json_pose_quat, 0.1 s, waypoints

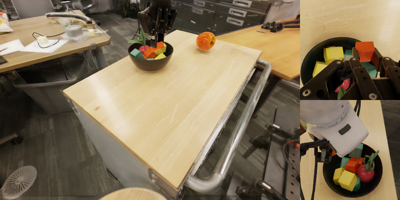R 630 26 119, -4 12 -99, 14 98 12, 27. Camera 359 392 313, 46 -54 -70, -78 -63 -2
{"arm": {"position": [0.630, 0.026, 0.119], "rotation": [0.024, -0.068, -0.996, -0.060], "gripper": 0.027}}

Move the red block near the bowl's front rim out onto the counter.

{"arm": {"position": [0.572, 0.043, 0.094], "rotation": [-0.073, 0.008, -0.996, -0.053], "gripper": 0.000}}
